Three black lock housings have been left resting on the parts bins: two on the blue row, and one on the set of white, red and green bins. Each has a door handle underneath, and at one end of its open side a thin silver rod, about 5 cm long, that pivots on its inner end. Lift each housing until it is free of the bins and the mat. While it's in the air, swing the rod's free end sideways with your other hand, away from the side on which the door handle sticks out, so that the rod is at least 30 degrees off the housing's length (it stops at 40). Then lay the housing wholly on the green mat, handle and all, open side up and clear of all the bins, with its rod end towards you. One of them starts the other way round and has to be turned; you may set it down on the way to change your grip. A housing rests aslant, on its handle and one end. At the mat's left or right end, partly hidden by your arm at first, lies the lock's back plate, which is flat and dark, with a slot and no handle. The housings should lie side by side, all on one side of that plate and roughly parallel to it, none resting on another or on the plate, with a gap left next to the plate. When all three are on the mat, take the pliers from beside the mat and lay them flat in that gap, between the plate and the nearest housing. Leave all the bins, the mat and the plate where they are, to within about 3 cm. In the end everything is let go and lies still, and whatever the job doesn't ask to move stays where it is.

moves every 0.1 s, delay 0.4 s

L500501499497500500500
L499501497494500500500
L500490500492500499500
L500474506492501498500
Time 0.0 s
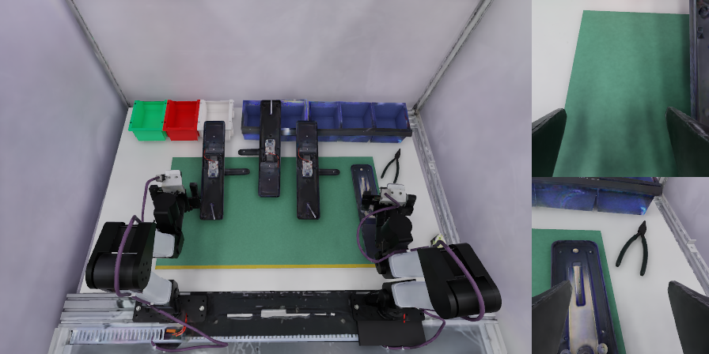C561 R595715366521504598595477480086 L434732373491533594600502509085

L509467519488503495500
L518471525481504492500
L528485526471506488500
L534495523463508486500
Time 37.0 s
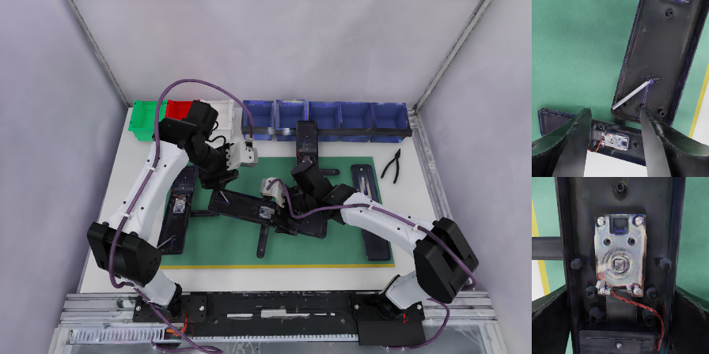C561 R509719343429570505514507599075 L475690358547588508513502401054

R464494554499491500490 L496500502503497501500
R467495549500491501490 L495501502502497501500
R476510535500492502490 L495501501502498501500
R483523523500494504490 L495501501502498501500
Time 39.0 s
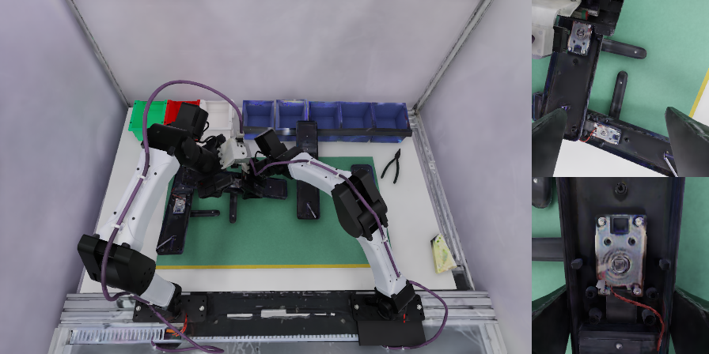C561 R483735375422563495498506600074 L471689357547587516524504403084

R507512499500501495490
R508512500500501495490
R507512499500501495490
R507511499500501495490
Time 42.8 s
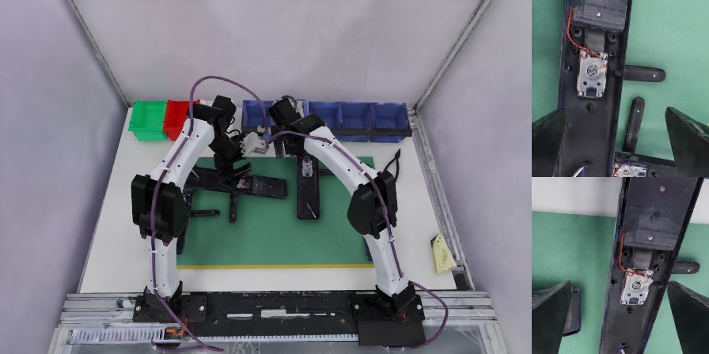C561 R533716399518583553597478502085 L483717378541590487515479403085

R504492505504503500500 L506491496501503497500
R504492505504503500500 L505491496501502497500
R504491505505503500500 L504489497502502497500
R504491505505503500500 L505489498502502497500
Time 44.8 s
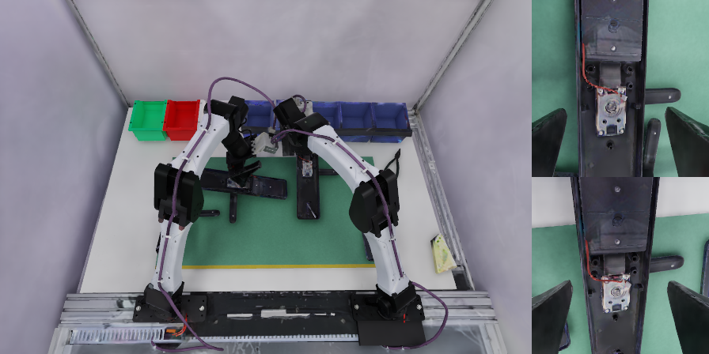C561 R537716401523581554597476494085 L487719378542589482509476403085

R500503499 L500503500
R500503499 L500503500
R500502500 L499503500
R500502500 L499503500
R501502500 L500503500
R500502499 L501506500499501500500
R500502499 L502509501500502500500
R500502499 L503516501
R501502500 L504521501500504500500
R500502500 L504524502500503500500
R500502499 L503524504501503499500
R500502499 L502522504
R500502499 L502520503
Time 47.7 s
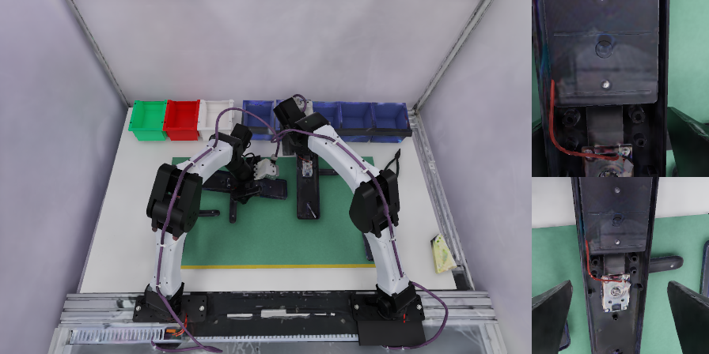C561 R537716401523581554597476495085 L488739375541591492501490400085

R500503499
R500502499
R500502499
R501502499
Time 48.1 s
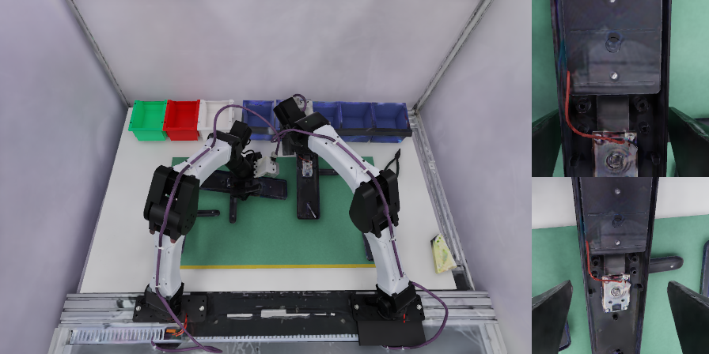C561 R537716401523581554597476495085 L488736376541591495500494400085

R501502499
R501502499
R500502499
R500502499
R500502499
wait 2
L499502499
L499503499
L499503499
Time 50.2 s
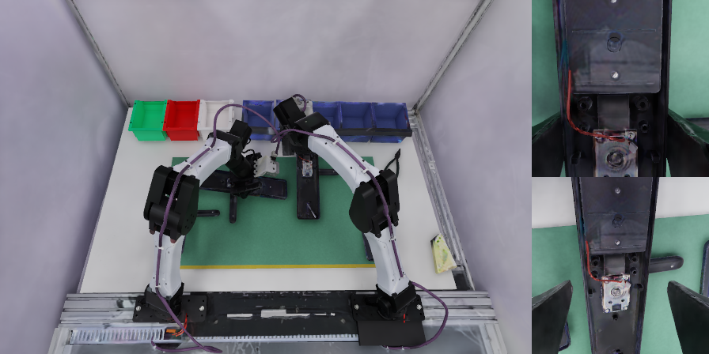C561 R537716401523581554597476495085 L488736376541591495501494400074

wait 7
L503494503502501498490
L506485506504501496490
L509473508506501494490
L511460510508501492490
L511446510509500492490
L512432511509499491490
L512422514511490490490
L512413518513481489490
L510419519514469487490
L508422518515461486490
L507427516516456485490
L505434514515454485490
L505440514514453485490
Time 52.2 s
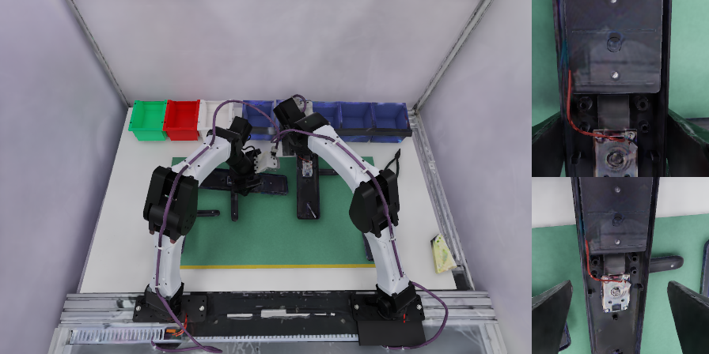C561 R537716401523581554597476495085 L488731377541591499512494401074

L505442517515453484490
L505441519517452484490
L504438522519452484490
L504436523520451484490
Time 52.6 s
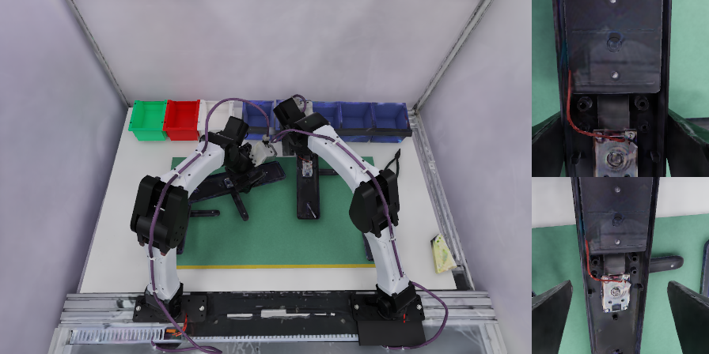C561 R537716401523581554597476495085 L485728375536591519555496417074

L504436525521451484490
L504438525521452484490
L503440524521453484490
L504442524521457485490
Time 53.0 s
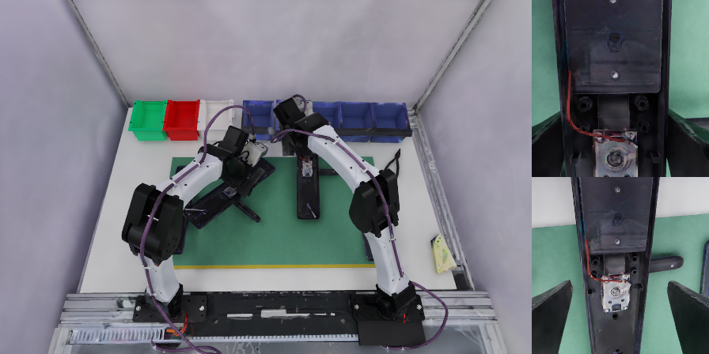C561 R537716401523581554597476495085 L483728373525592531582497442074

L504443524521461485490
L507455526519472487490
L508468526517480488490
L508476525515488490490
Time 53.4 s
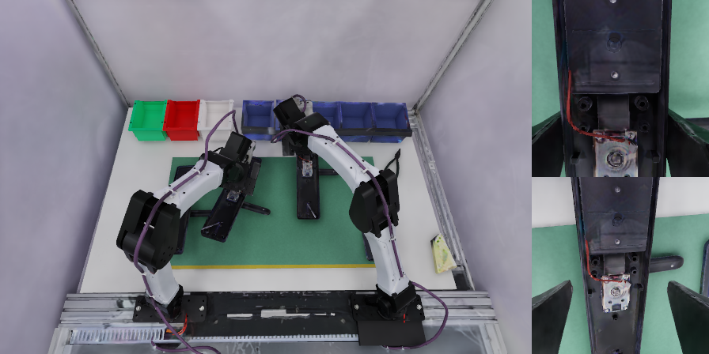C561 R537716401523581554597476495085 L481728371511591540598497479074

L509482525514493492490
L508486523512495494490
L507490521510497495490
L504492515507497497490
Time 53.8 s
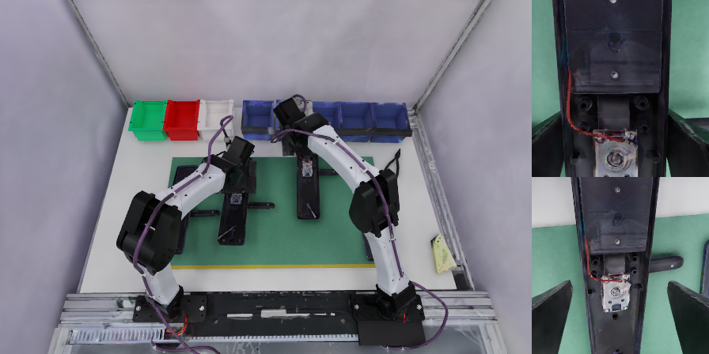C561 R537716401523581554597476495085 L481731370504591541600495500074

L501493511505497498490
L500497507503498499490
L498502503501498500490
L499502503
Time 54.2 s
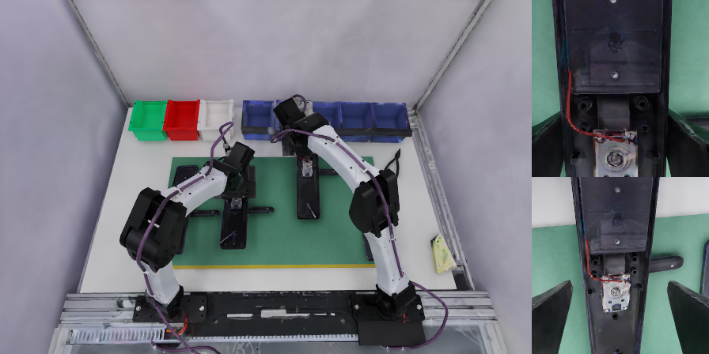C561 R537716401523581554597476495085 L480736368503592539600496501074

L499502503
L499502503
L499502503
L499501503
L499501503
L499501503
L499501503
R500501502501500500500 L499502503501498500514
R500503503502500500500 L499502503501498500512
R500507504503501500500 L498499503501498501511
R499509507505501500500 L497495501
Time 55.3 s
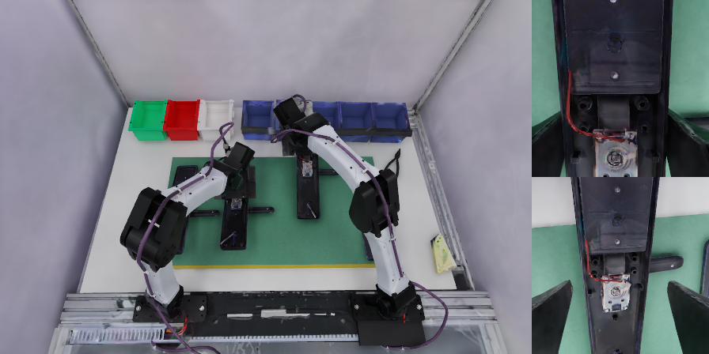C561 R537716401523581554597476495085 L480736368503592539600496501074

R497509509506501501500 L496485502
R497509510507501501500 L494477504499499502500
R499506511507501501500 L494462507
R502505511507501501500 L496448511
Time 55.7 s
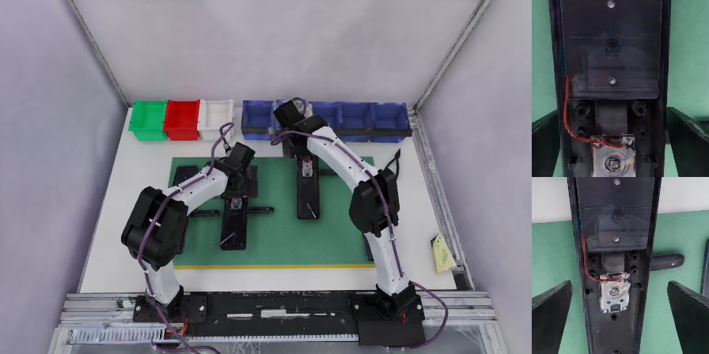C561 R538720399524582552596474495085 L481737369503592539600495502085

R503501512507501502500 L500442496503500501500
R503499512507501502500 L504442476504502502500
R500499513508499509500 L510440453505504502500
R498501514508497515500 L516436440508506503500
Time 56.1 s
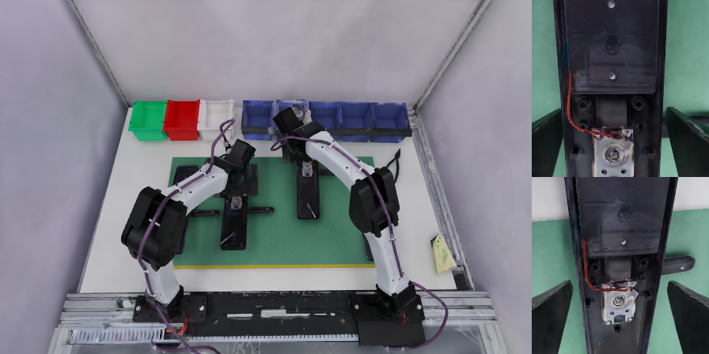C561 R538727399525582551596474496085 L481729372503592539600496502085

R498499511507496519500 L516438434508506503500
R496488513509496522500 L511445431507504505500
R490473517511497519500 L506452432506502507500
R486467518512497515500 L505453434507501507500
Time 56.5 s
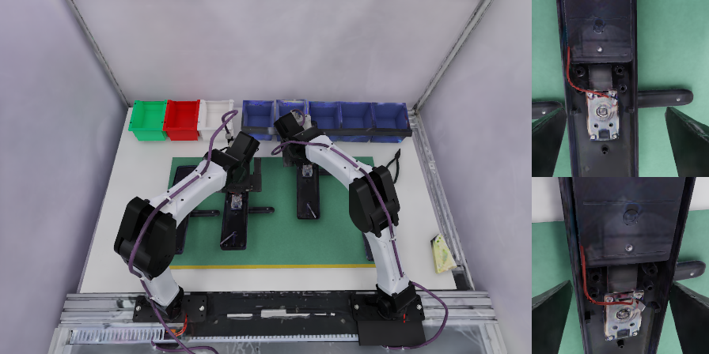C561 R539734398523583550597475496085 L487716363506590543600495496085

R488470518511498510500 L506447438509501506500
R491474514509498507500 L507440442511501503500
R493474512508499505500 L504441447511500502500
R494474511508499505500 L501446452511500503500
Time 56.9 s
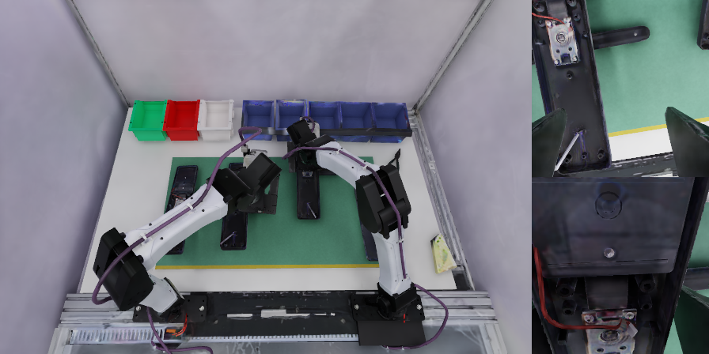C561 R541738398511586550599489497085 L496702341510588547599498484085

R496476510508499504500 L496455463509498503500
R497480509506500503500 L494464472508498505500
R499490505503500501500 L491476484507497505500
L489482492506497505500
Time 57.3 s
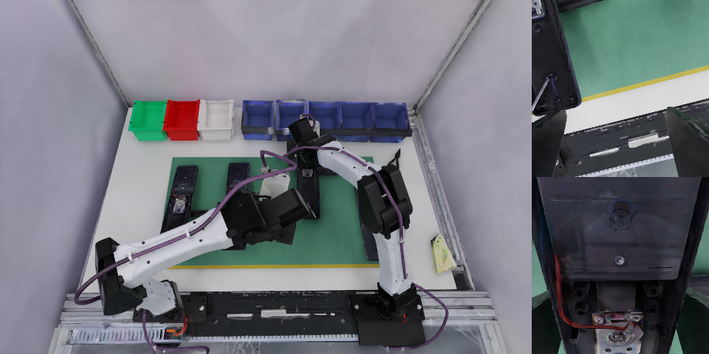C561 R539736399508585552600492498085 L506687321516584552597497475085

R500506499 L487486500506496504500
R500506499 L488487503506497503500
R500506499 L488488506505497502500
R500506500 L489489506505497502500
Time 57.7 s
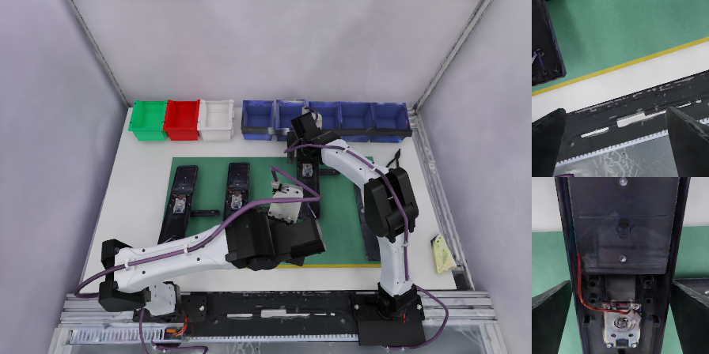C561 R538730401505582558600496498085 L509680312516582555596499472085

R500505500 L489489506505498502500
R500505500 L490489506505498502500
R500505499 L492490505504498501500
R501506498 L494494504503499501500
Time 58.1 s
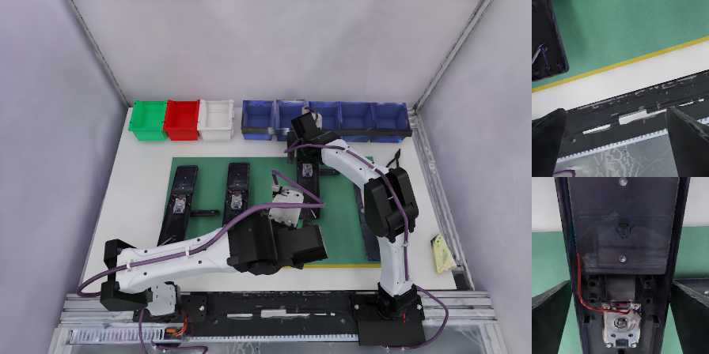C561 R538730401505582558600496498085 L508679311514582555596501474085

R501505498 L496497502
R501503498 L498499500
R501501499
hold
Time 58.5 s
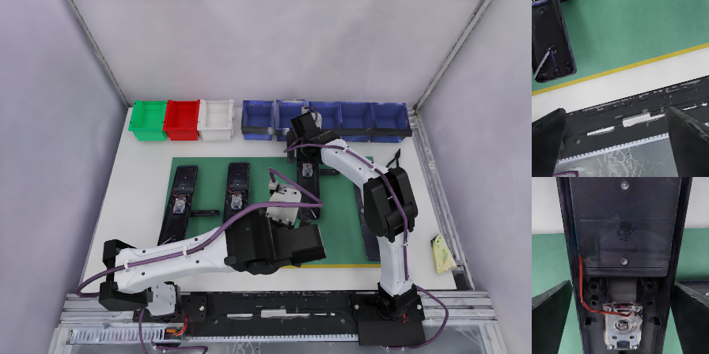C561 R538730402505582557600496498085 L507677313513580558597503475085

hold
hold
hold
R500499500501500500460
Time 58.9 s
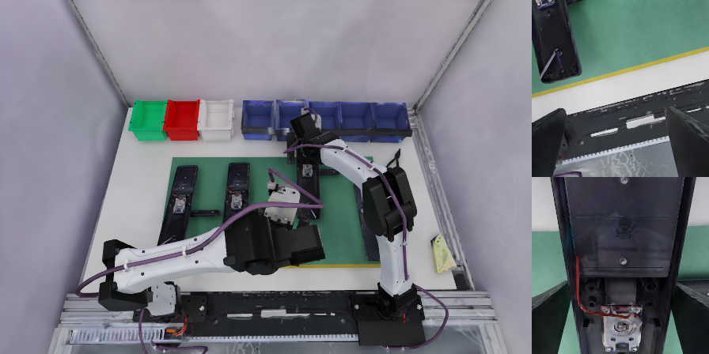C561 R538731401505582556600495498085 L506677313512580559597504475085

R500499500501500500460
R500499500501500501460
R500499501501500501460
R500500500500500501460
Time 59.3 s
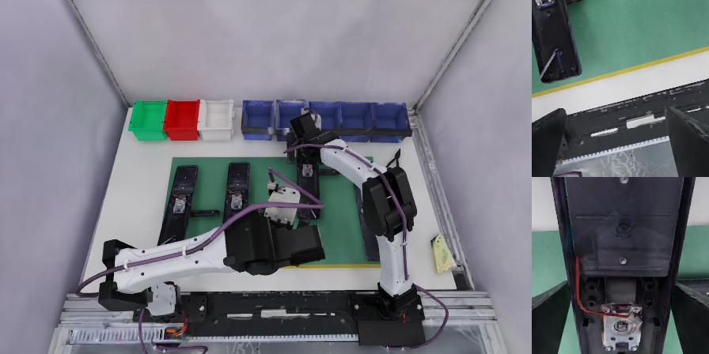C561 R538731401506582556600494498075 L506677313512580559597504475085

R499499500500500501460
R496485508506500503490 L500500500500500499460
R494470517511501504490 L500500500500500499460
R493450522516501506490 L500500500500500499460
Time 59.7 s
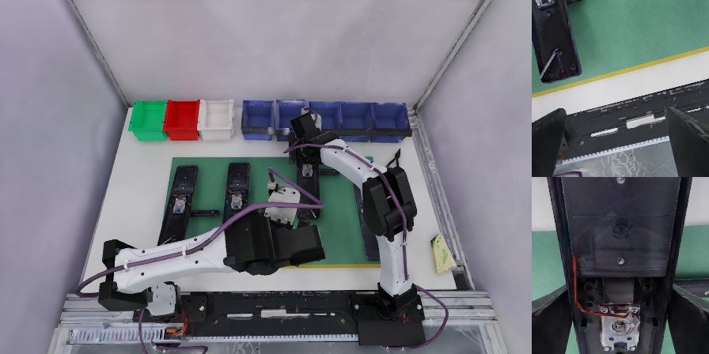C561 R539731401506582556600494498074 L506677313512580559597504475085

R492431526520502508490 L500501500500500500460
R494416523520503508490 L500502500499500501460
R495401519519504508490 L500503500499500501474
R493400497511511509490 L500503500
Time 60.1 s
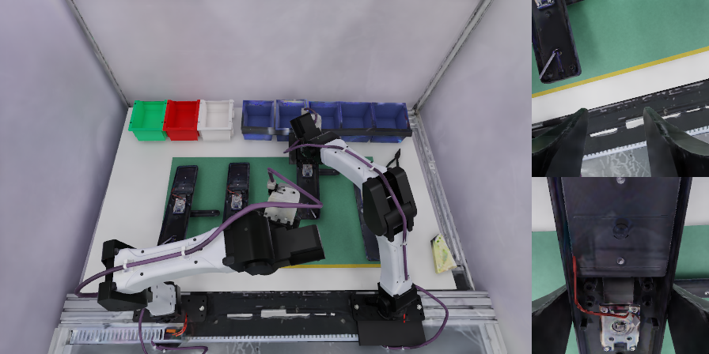C561 R539731401506582556600494498074 L506677313513579559597503475042

R491400478505517511490 L500503500
R488413454497525512490 L500503499
R484429432489528511490 L500502499
R483439422486528510490 L501502499
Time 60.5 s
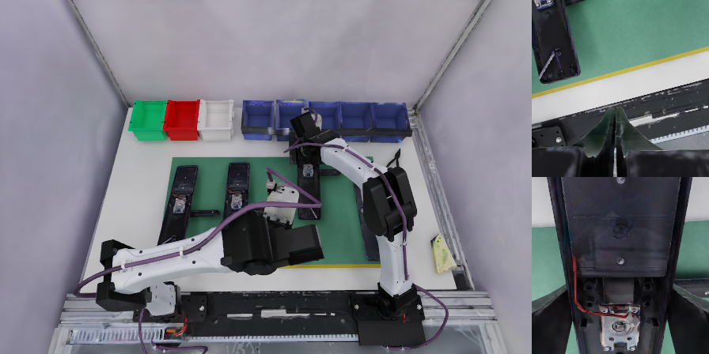C561 R539728400508584553600493497074 L506676313513579559597503475000

R484446422485526510490 L500502499
R488449432487524510490 L500502499
R492449441489522509490 L500502500
R494448454494519508490 L505504504500501500500
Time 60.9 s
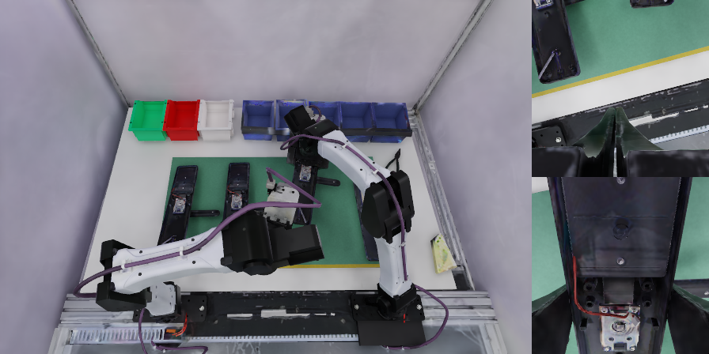C561 R535721384514592536597494477074 L506676313513580559597502475000

R495448461496515508490 L509507508
R495449471500510508490 L513513514
R497450476501507507490 L514518521
R500452482503504506490 L511518519
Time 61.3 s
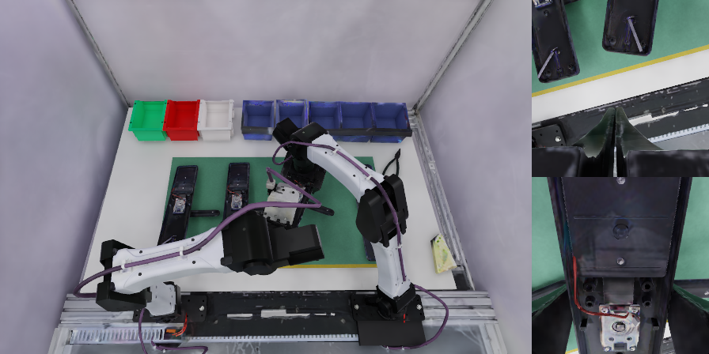C561 R531721367517598514591490460074 L506676312513580559597502475000

R502453485504503505490 L508515515500500501500
R502454487504502505490 L506508508
R502454487504501505490 L504504505
R502454487504501505490 L503504504
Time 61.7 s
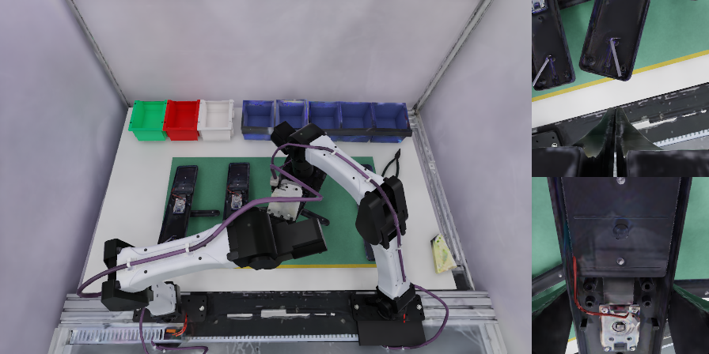C561 R529719363516598509588490453074 L509681317513580559597502476000

R503454487504501505490 L502504503
R503456488504500505490 L501504503
R503463489504500504490 L501504502
R504475491502500502490 L500502502
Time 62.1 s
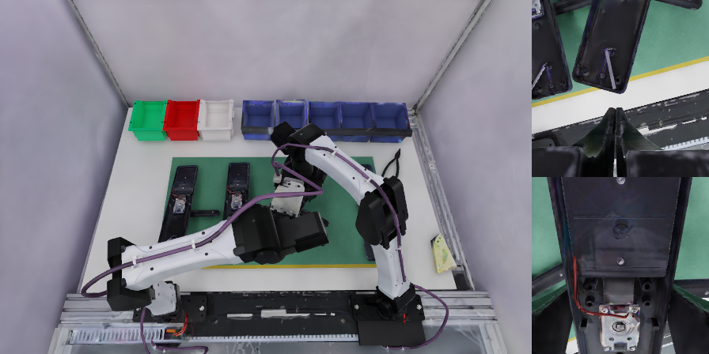C561 R529719362516598509587490452074 L510681318514580559597502475000

R503489494
R501502498
R499508503
R497509505
